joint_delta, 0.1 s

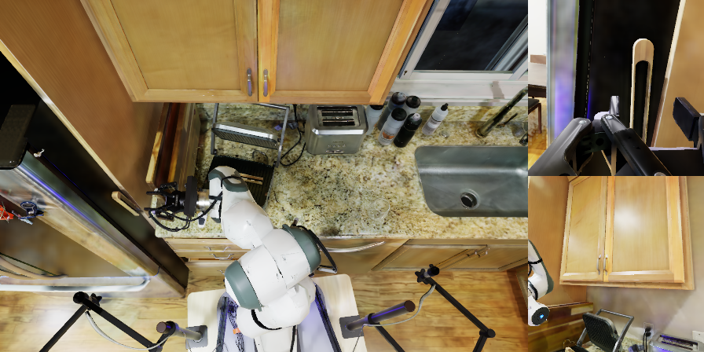R joints 23 -8 0 -152 116 105 26, 386 390 365, 12 99 4, 99 -12 9, 51. Camera -130 57 1438, 46 -6 -88, -13 -99 0

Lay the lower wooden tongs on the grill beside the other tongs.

R503502500506523482502499
